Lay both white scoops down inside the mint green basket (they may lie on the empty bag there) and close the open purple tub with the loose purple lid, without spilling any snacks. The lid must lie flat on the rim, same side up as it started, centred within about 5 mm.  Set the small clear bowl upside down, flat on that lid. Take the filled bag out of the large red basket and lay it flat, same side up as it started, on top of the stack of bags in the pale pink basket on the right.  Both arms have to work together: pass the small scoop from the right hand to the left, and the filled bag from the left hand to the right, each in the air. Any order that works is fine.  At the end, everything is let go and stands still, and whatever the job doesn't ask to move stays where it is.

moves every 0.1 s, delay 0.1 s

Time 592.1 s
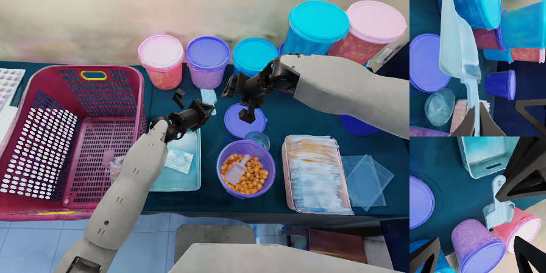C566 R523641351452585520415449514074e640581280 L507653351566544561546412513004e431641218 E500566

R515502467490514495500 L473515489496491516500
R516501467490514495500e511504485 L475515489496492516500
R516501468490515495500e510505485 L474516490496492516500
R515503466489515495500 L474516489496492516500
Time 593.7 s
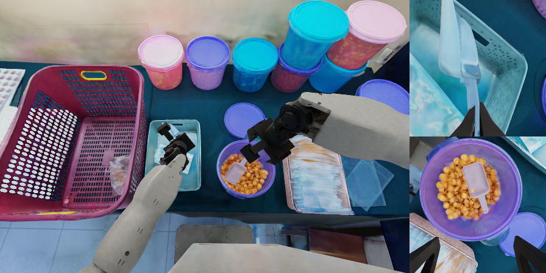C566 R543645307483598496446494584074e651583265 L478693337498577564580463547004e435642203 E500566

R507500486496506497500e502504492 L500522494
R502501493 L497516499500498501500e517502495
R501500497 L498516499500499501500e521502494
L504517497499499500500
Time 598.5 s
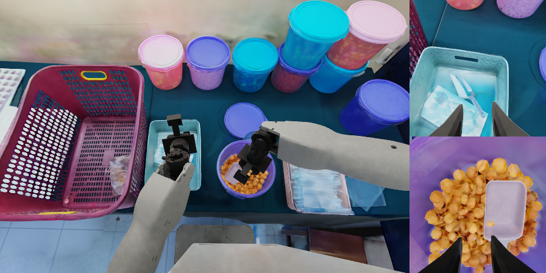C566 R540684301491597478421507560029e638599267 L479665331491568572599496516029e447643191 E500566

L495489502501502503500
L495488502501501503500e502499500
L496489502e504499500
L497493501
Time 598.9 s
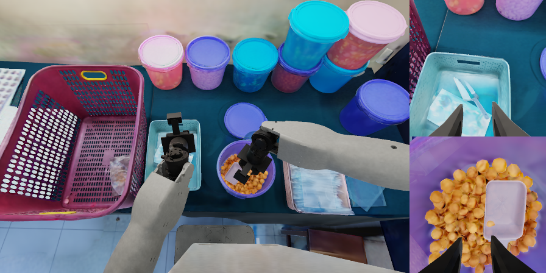C566 R540684301491597478421507560029e638599267 L478662332490567573599500513029e445643191 E500566

L497496501
L497497501
L497497501
L498497500
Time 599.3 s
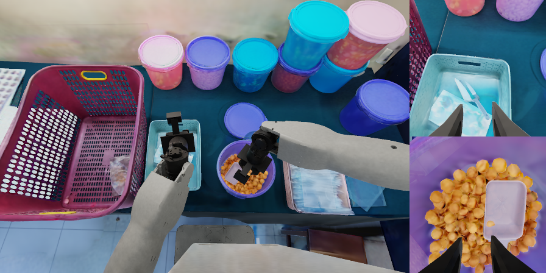C566 R540684301491597478421507560029e638599267 L478662332490567573599500513029e446643191 E500566

L499497500
L499498500
hold
hold
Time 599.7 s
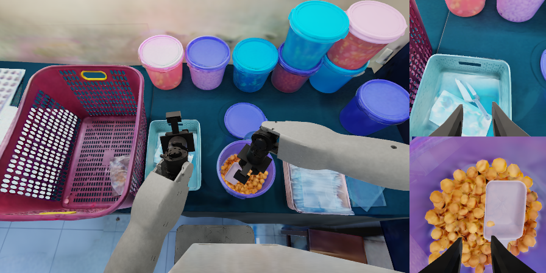C566 R540684301491597478421507560029e638600267 L478661332490567573599500513029e446643191 E500566

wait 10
L500498500
L500498500
hold
hold
hold
hold
R498510501500502500500
R496520502
R496518501500502500500
R498516497
R499515497
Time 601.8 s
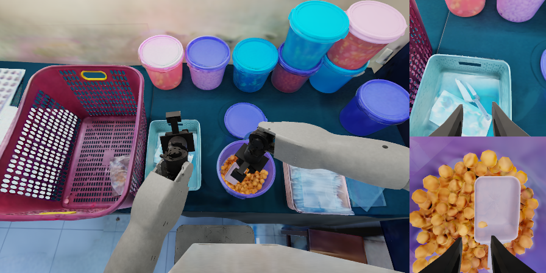C566 R538688304490597479422505562029e636602268 L478661332490567573599500513029e446643191 E500566

R500515499500501499500
R499511499
R499508498
R501508499
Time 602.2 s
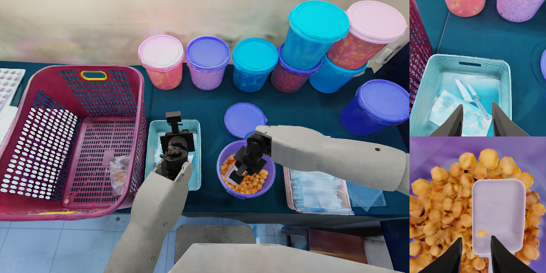C566 R538693303490597479422506563029e634604267 L478661332490567573599500513029e446643191 E500566

R502508499
R502509498
R500508498
R500506499
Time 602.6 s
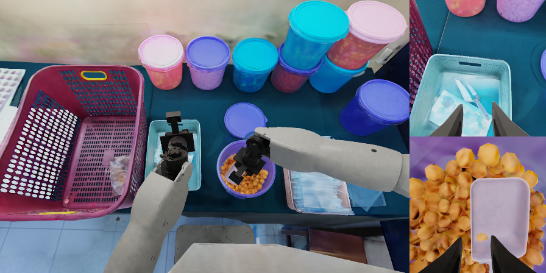C566 R538696303490597479423506563029e633604267 L478661332490567573599500513029e446643191 E500566

R501503499
R502501499
R502501499
hold
R502500499
hold
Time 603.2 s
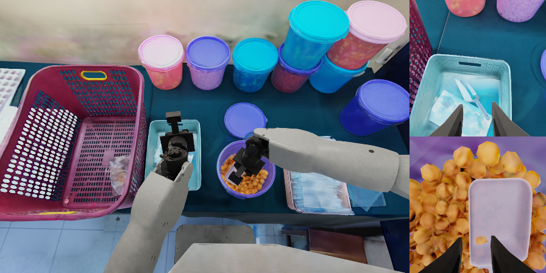C566 R538697303490597479422506563029e633605267 L478661332490567573599500513029e446643191 E500566

hold
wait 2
R500499500500500500495 L500498500500501501540
R500499500500500500495 L500498500500501501540
R500499500500500500490 L499498500500500500540
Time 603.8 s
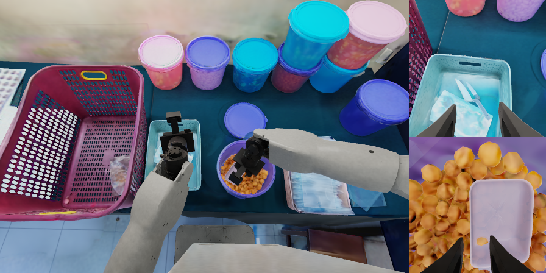C566 R538698303490597479422506563025e633605267 L478661332490567573599501513052e446643191 E500566

R500499500500500500490 L500498500500500500527
R500498500500500500490 L501499500500500500516
R500498500500500500493 L500499500500500500505
R500498500500500500494
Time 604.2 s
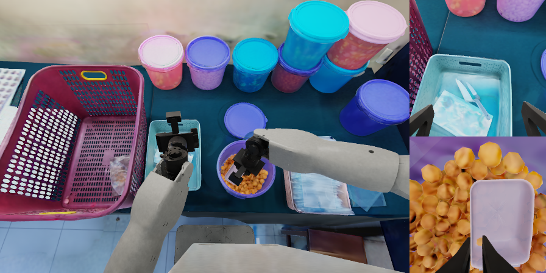C566 R538698303490597479422506563009e633605267 L478661332490567573599501513088e446643191 E500566

R500498500500500500495
hold
hold
hold
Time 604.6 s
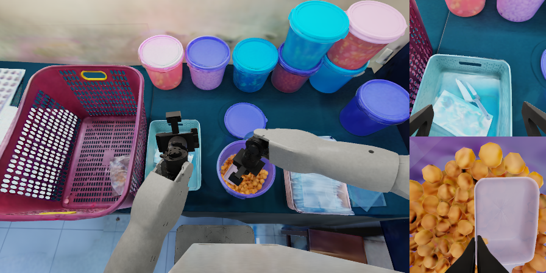C566 R538698303490597479422506563002e633605267 L478661332490567573599501513088e445643191 E500566

hold
R500484501500500500505 L494494499498505501500
R500469500 L489490498496510502500
R500460500 L482485498496511503500
R499471502 L485488501499506503500
R500472504 L490489500498507502500e461489511
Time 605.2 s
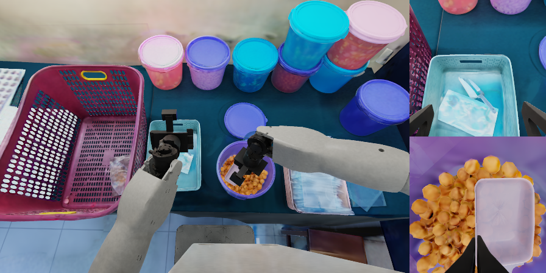C566 R538689302490597478422506562002e636602267 L473658331496570571600503502088e437641193 E500566

R501468501 L491489497496510502500e450485515
R500460499 L483485498496513504500e435478519
R502474501 L479485502499508505500e446479517
R501472505 L484487500498509504500e447476518
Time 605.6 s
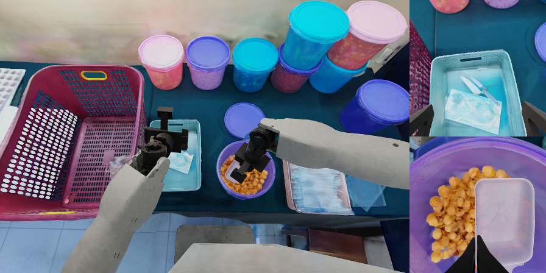C566 R537677301490597478422506562002e638599268 L471656330503574568599504491088e422637198 E500566

R501467502 L485487498496511503500
R500460499 L482485498496512504500
R500473503e504492501 L485487501498508504500e449466521
R490478505501499500500 L485487500498509504500e448461522
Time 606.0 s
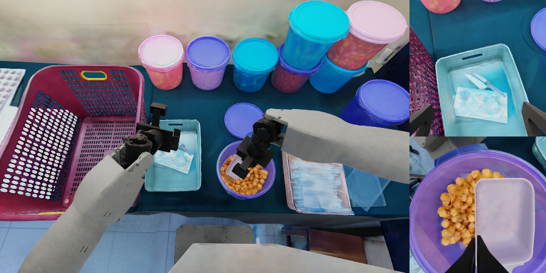C566 R537666302490597478422506562002e639595270 L466652329510577563597506478088e403628204 E500566

R479479501500497500500 L484485499497512503500
R473477499499495500500 L479483500497512504500e449451521
R465483501500494501500 L478483500496511505500e449446523
R462490506501494500500e469497529 L480484498496513504500e451441524
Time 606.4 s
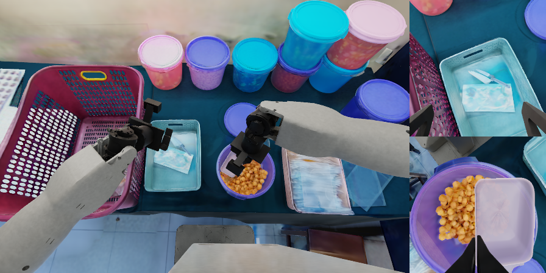C566 R531659303491597477419507559002e635595275 L462648328516580558593507464088e386614212 E500566

R460496505500493500500e465496531 L480482498496514504500e453436523
R474495504500495500500 L482485500497509504500e464446519
R473494506501496501500 L481484500497510504500e466444519
R470497505500495500500 L480482501497511503500
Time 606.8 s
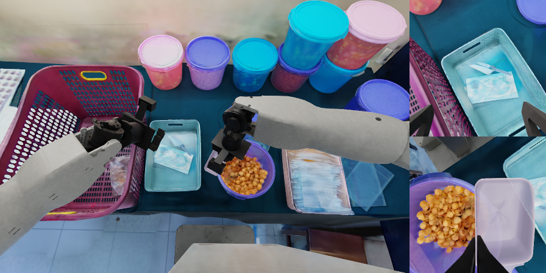C566 R518658304493597477415506553002e624595284 L458645326522584550587507451088e373597219 E500566

R463498504500493500500e464496524 L478482502497512504500e474444515
R472496500500495500500e475491520 L483488503499506504500e483459512
R472493503500495501500 L484488502498507503500e486462510
R470494508500495500500 L483483502498510503500
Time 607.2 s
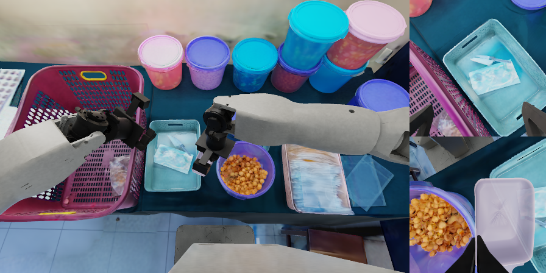C566 R507658305495597476411507546002e613595291 L453641325526587543579506439088e365580224 E500566

R463498506500494500500 L481483502497511504500
R472496500500495500500 L484487505499505503500
R473496499500495500500 L485489504499505503500e494476504
R471498503500494499500e470493513 L486491497496509502500e493473503
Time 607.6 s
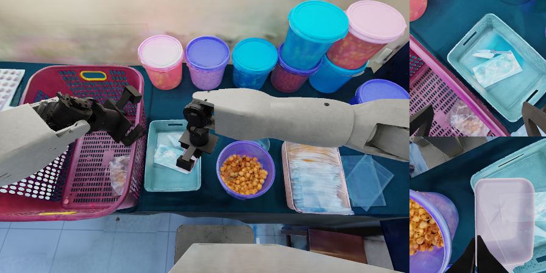C566 R495658307495597477409505540002e602595296 L448636326528589537571507430088e361570226 E500566

R464498506500494500500e462492515 L482485497495513503500e493471503
R472494502500495501500 L479479510501507504500
R471495501500495501500 L479483509501505504500
R471500503500495500500 L482491498496509503500
